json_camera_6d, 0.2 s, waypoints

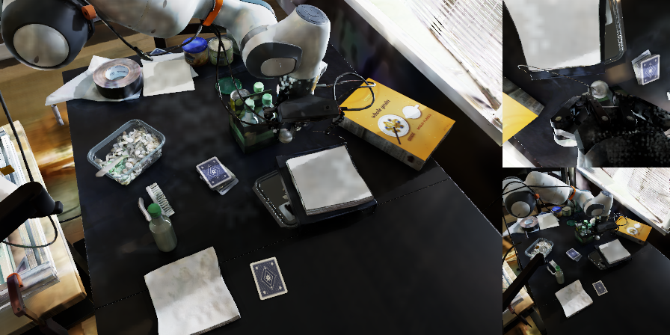R 88 -91 1009, -9 60 80, -98 10 -18, 41. Camera 844, -1 -61 -79
{"arm": {"position": [0.088, -0.091, 1.009], "rotation": [0.190, 0.795, -0.577, -0.978, 0.100, -0.184], "gripper": 0.041}}

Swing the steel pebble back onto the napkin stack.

{"arm": {"position": [0.100, -0.092, 1.016], "rotation": [0.230, 0.806, -0.545, -0.967, 0.126, -0.222], "gripper": 0.001}}
